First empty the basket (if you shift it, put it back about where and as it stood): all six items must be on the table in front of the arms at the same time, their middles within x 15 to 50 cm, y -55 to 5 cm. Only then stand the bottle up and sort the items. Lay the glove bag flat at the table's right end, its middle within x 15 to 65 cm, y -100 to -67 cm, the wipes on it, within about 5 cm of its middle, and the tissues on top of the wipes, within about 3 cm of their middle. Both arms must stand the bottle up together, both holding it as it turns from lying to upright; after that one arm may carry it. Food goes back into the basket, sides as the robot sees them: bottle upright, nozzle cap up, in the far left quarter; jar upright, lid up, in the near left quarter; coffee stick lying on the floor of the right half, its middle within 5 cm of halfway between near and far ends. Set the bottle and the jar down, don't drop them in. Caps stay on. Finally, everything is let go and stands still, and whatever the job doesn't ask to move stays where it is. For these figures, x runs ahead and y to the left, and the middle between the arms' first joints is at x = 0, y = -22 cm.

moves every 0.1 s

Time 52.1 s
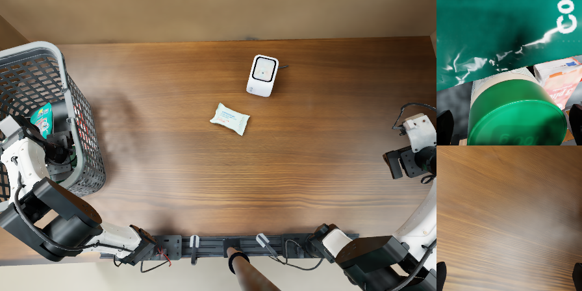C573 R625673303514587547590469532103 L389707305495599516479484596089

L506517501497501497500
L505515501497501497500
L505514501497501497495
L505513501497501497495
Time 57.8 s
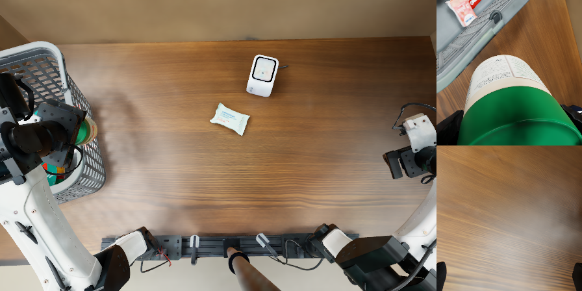C573 R625673303514587547590469532103 L426637302490588546537461584070

L527523502493506494500
L530530500490508494500
L537536500488510494500
L534540498485509494500
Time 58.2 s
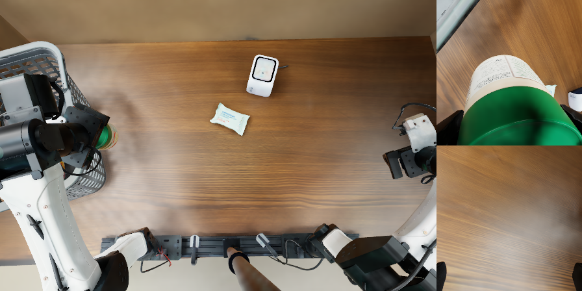C573 R625673303514587547590469532103 L435643302498592540543465583070

L530542497484508495500
L524539496485507496500
L521542495483507496500
L519546495481507497500
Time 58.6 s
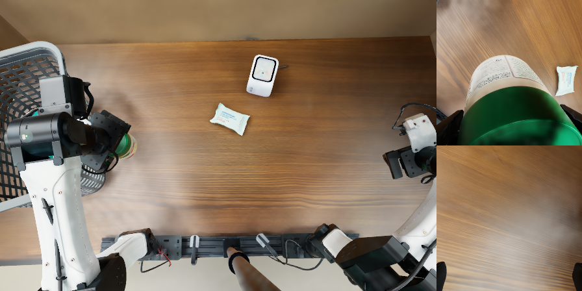C573 R625673303514587547590469532103 L443655300505597525550476583070

L517542496482506497500
L516546497486506498500
L515549495491507499500
L516551492494508499500
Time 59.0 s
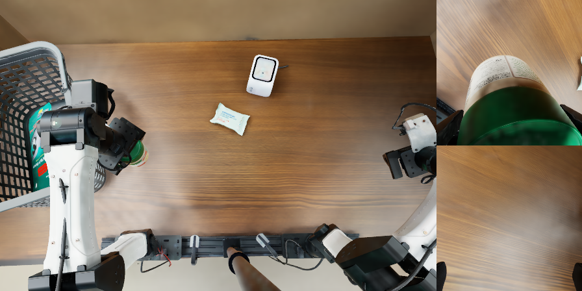C573 R625673303514587547590469532103 L447669299508599513555485582070

L512534491496506499500
L513533491497506499500
L514539492498507499500
L517548489496509499500
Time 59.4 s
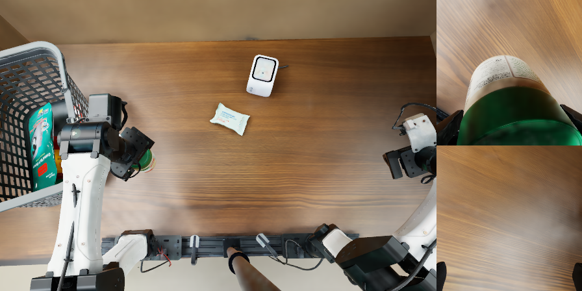C573 R625673303514587547590469532103 L450679298508599513559485579070

L513537489496507499500
L514536489496507499500
L515540490497508499500
L517547487497509499500
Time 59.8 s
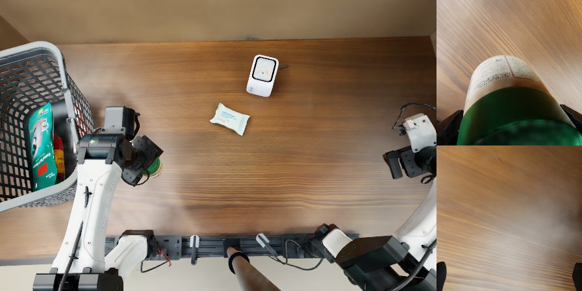C573 R625673303514587547590469532103 L453690296509599512564485575070

L513537487496507500500
L512536487496507500500
L513539489497507499500
L513542487496507499500
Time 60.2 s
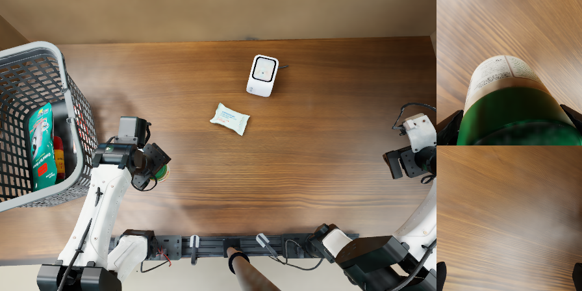C573 R625673303514587547590469532103 L456700295510599512568485571070

L511540486495506499500
L508535488496505500500
L507532488495504500500
L506526488495504500500
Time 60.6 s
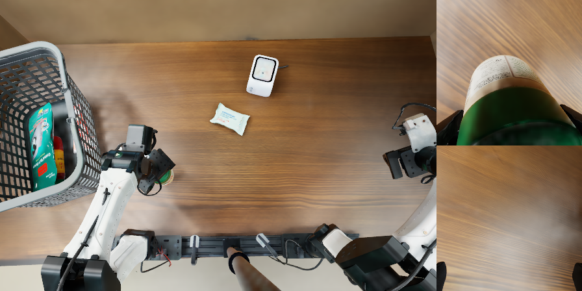C573 R625673303514587547590469532103 L458707294510599513570484569070

L506524489494503499500
L505523490495503499500
L505524489495503500500
L504523488494502500500
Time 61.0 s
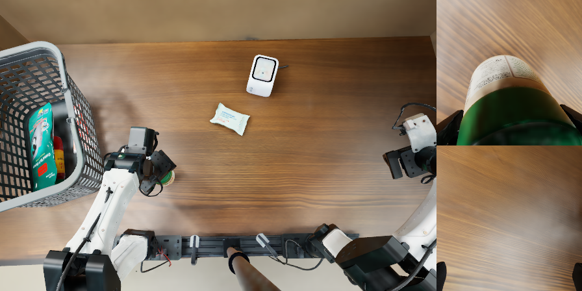C573 R625673303514587547590469532103 L458710294510599513571484569070

L504523489494502500500
L505523489494502499500
L504522488494502499500
L504519488494502499500
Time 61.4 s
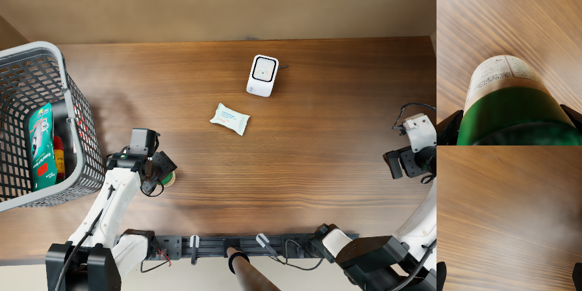C573 R625673303514587547590469532103 L458714294510599512571485569070

L504516488495502500500
L504514489495502500500
L504514489495502500500
L504513489495502499500
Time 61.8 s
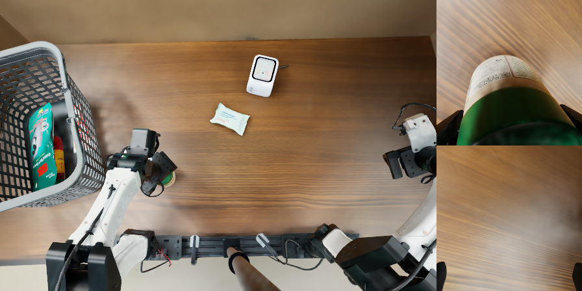C573 R625673303514587547590469532103 L458714294510599512571485568070

L504513489495502499500
L504511491496501500500
L503507495
L502503498
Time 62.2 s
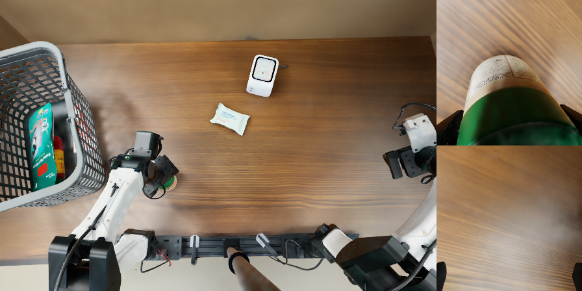C573 R625673303514587547590469532103 L459717291510599508573487568070

hold
hold
hold
L500500500500500499526
L500500500500500499526
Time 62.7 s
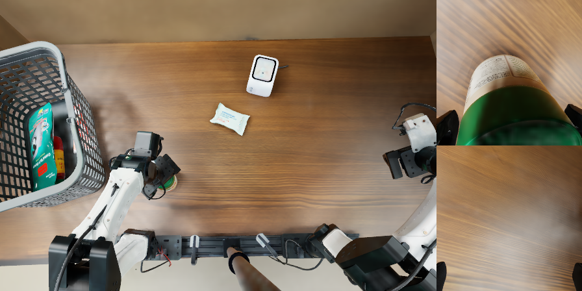C573 R625673303514587547590469532103 L459717291510599508572487568088

L500500500500500500514
hold
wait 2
L498487499
L498473498
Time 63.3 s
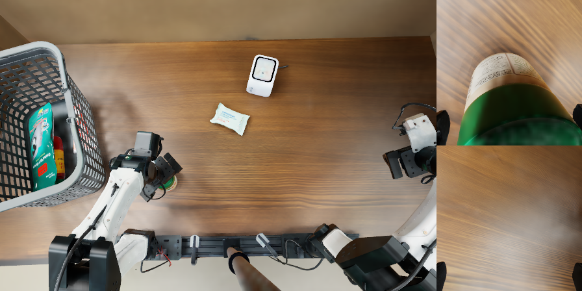C573 R625673303514587547590469532103 L459717289510599505572489568095

L497456502
L497444512506500500500
L491440520506501501500
L486440524504503503500
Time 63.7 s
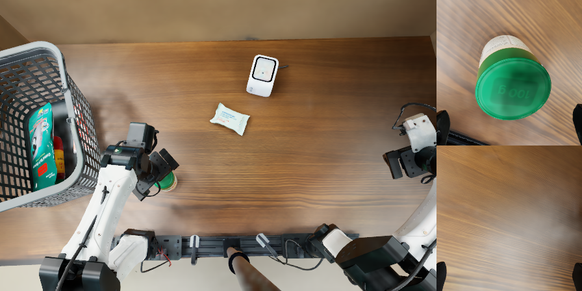C573 R625673303514587547590469532103 L458701290510599504573490568095

L479439531503505505500
L475442534502507507500
L470443536501508509500
L469443535501509510500
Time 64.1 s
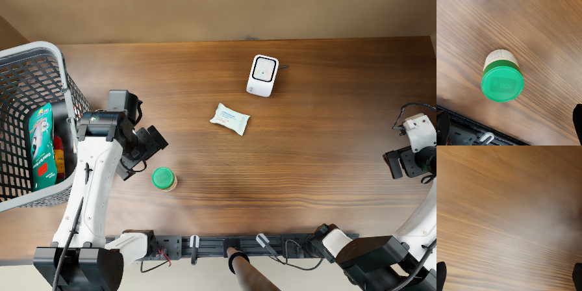C573 R625673303514587547590469532103 L452682300506600501576495565095

L466444535504509512500
L465445534508509512500
L459447531513509514500
L454449528516508516500
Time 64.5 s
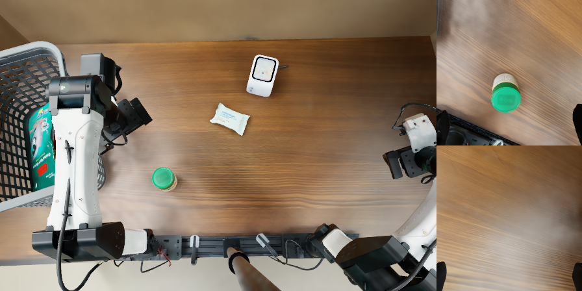C573 R625673303514587547590469532103 L442664312496599511581496559095

L447454523514508518500
L441458520510507519500
L442469514505506518500
L446477510501506517500
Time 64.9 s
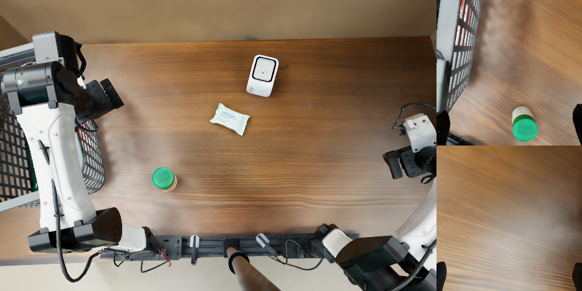C573 R625673303514587547590469532103 L426652319482595524584502555095

L450481506499506516500
L465486502499505512500
L464489499498504511500
L459490500497503511500
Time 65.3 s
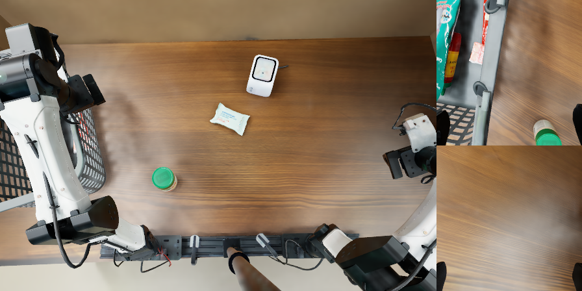C573 R625673303514587547590469532103 L415649321474593525585510552095

L450490501496503513500
L463493499496503510500
L464494497495503510500
L460493497495503510500
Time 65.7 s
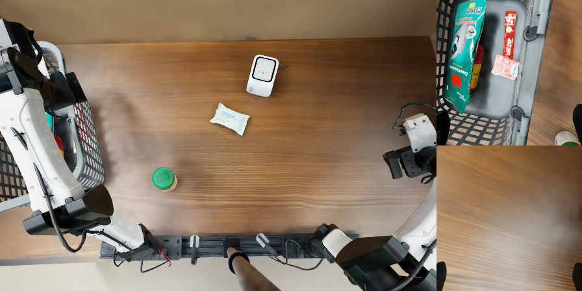C573 R625673303514587547590469532103 L403649323467592523585519549095

L451494497494503510500
L463497496495502508500
L464501496494503508500
L461502498494504508500
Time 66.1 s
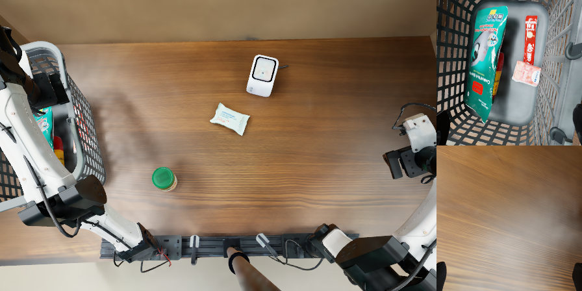C573 R625673303514587547590469532103 L392650323462591519585526546095

L452504500493503509500
L464503499494502507500
L468509501493503506500
L468513503493504506500
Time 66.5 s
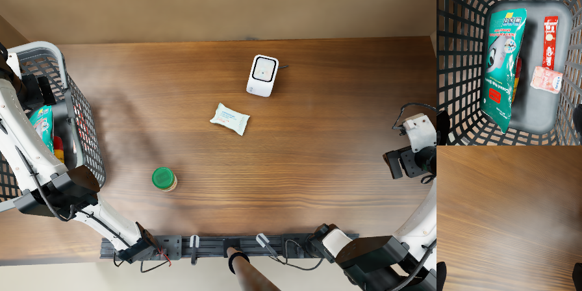C573 R625673303514587547590469532103 L382654324459590514585532542095

L461519504492503506500
L470514500493502504500
L476519501492502503500
L480521503493502502500
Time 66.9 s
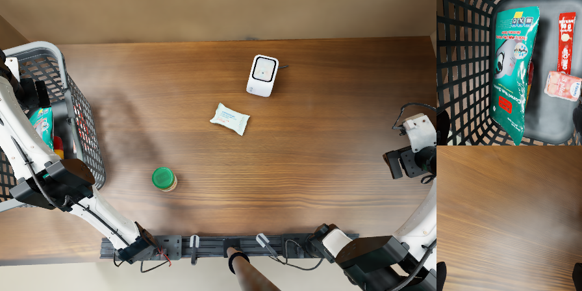C573 R625673303514587547590469532103 L374662326458591509586536537095

L478529504491502501500
L482526500491501500500
L485530501492501500500
L488530503494501502500
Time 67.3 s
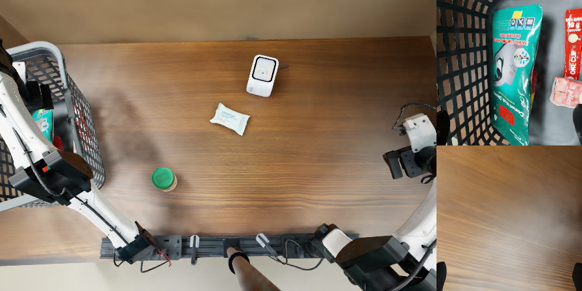C573 R625673303514587547590469532103 L371672329460592503587537533095

L490537502493501501500
L494525498494501501500
L493525499496501502500
L493527501497501503500
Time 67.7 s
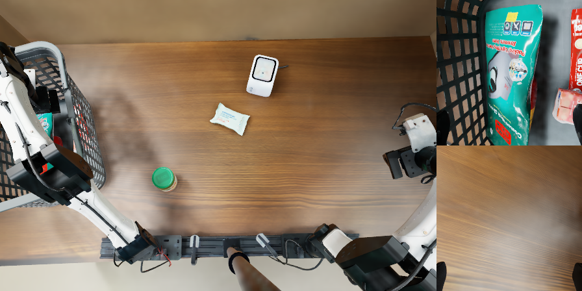C573 R625673303514587547590469532103 L369684331460592501587538531095

L495527499497501503500
L496518499498501504500
L497507498498501504500
L497501499499501504500
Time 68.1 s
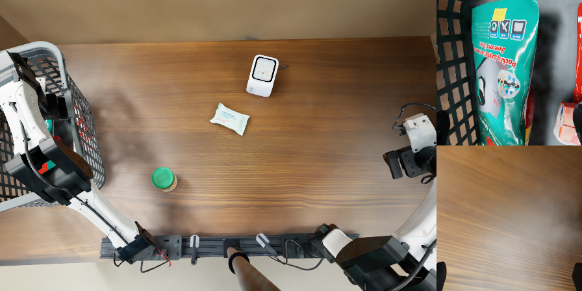C573 R625673303514587547590469532103 L368694332460592499587539530095

L497500501500502504500
L498502500500502503500
L499500499499502503500
L499498500499501503500
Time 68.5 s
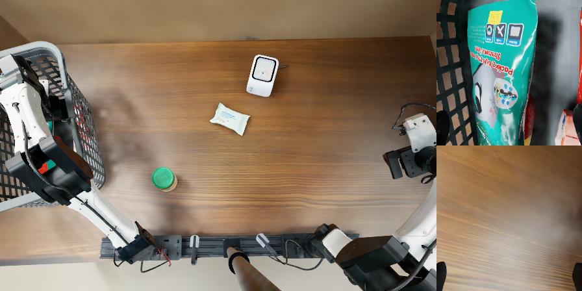C573 R625673303514587547590469532103 L367697332459591499587539529095

L499497501500501503500
L499500501500501503500
L499501500499501503500
L500498500499501503500
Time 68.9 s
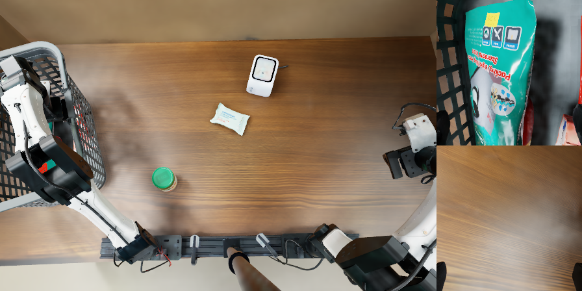C573 R625673303514587547590469532103 L367699333459591499587540529095

L499495500499501503500
L499494500499501503500
L499494499
L499494499
L499494500
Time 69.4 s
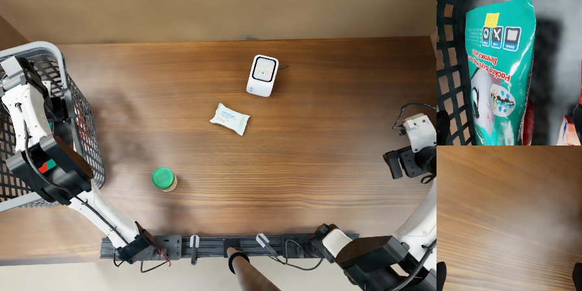C573 R625673303514587547590469532103 L367700333458591499587541529095

L499494500
L499494500
L499494500
L500495500
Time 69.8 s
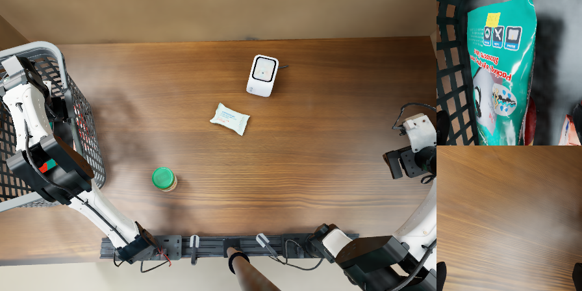C573 R625673303514587547590469532103 L367700332457590498586542527095

L500495500
L500495500
L500495500
L500496500
L500497500
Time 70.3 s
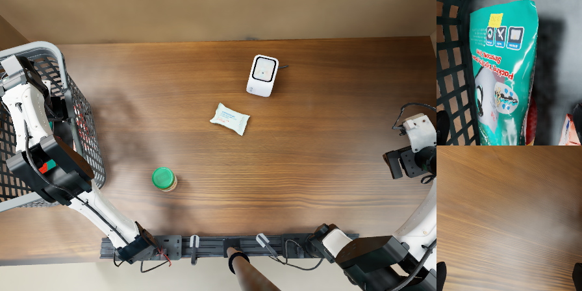C573 R625673303514587547590469532103 L367698332456590499586543528095

hold
hold
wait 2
L495511499
L490520498
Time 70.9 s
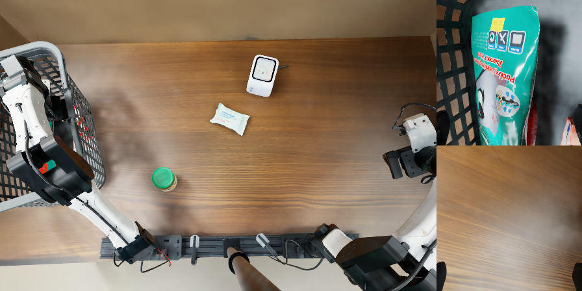C573 R625673303514587547590469532103 L366698333455589500586543528095

L486529495
L484534493498500499500
L483536490497500499500
L484539488496500497500
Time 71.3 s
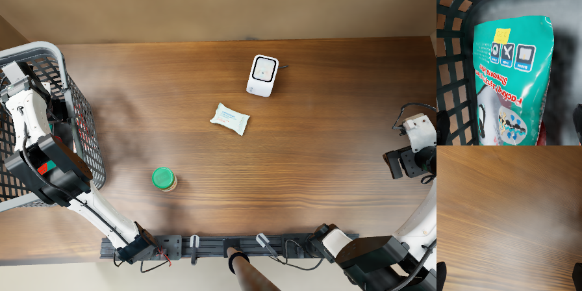C573 R625673303514587547590469532103 L363703334452588503585545528095

L489535489495500497500
L492532491495500496500
L494531492495500496500
L494530492495499496500
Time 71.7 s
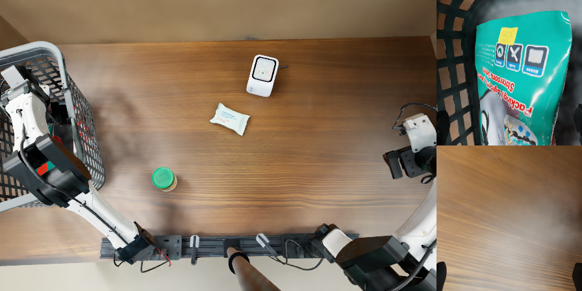C573 R625673303514587547590469532103 L360706333451587504584546527095

L494529491495499496500
L494528491495498496500
L494526491495498497500
L494525492495498497500
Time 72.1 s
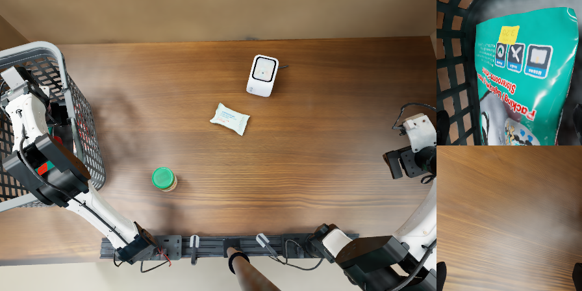C573 R625673303514587547590469532103 L360707333451587504584546527095

L493524491495498498494
L492523491495498498494
L491521491495498499488
L490519490495498499488
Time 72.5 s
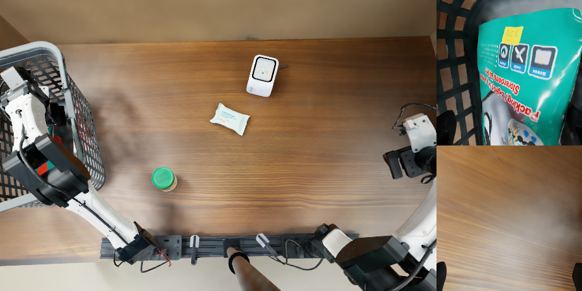C573 R625673303514587547590469532103 L359706333450587503584547527085

L489515490494498502488
L488510490493498504492
L488507489493498506500
L488504490493498508500
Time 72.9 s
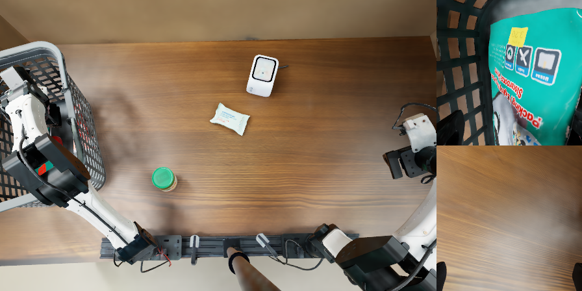C573 R625673303514587547590469532103 L356706332446584501581552526072

L490503490493498506500
L490500490494498503500
L492500492496499502500
L493500494497499501500
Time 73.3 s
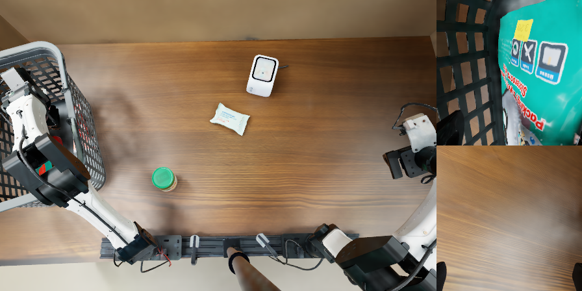C573 R625673303514587547590469532103 L355705330443582498579556524072

L493500495498499501494
L494500496499498501494
L494501496499498500488
L494501496499498500488
